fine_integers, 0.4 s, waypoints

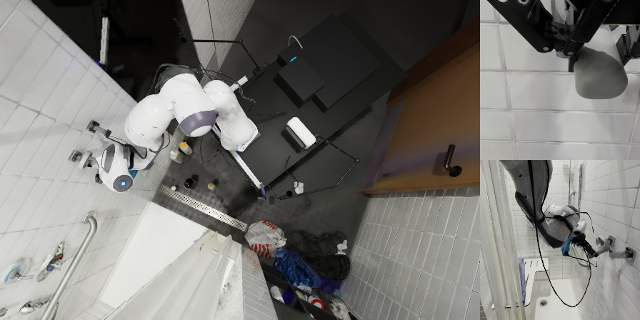R 592 -244 686, 31 -65 -69, -90 -43 0, 39. Camera 199 300 1770, -11 -13 -98, -77 64 0
59209,-24438,68625,21630,-13592,9279,3899

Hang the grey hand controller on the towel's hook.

60061,-25054,67745,21148,-13215,9837,43
